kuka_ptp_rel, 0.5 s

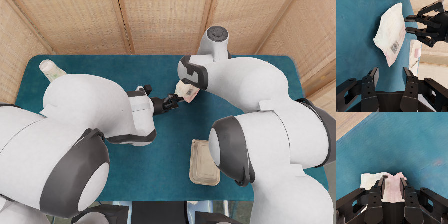R joints 12 43 -4 -97 3 149 -8, 704 -144 39, 16 1 -99, -49 -87 -9, 28. L joints -21 28 2 -129 -124 134 23, 534 -41 60, 41 -77 -49, 24 -43 87, 44. Camera 179 -18 864, 36 2 -93, 7 -100 1

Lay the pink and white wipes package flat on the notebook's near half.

R: PTP_REL {A1 0.05, A2 0.04, A3 -0.01, A4 0.02, A5 -0.03, A6 0.06, A7 0.07}
R: GRIP(27.8)
L: PTP_REL {A1 -1.41, A2 5.50, A3 -0.89, A4 7.94, A5 -0.54, A6 2.43, A7 -1.81}
L: GRIP(44.3)
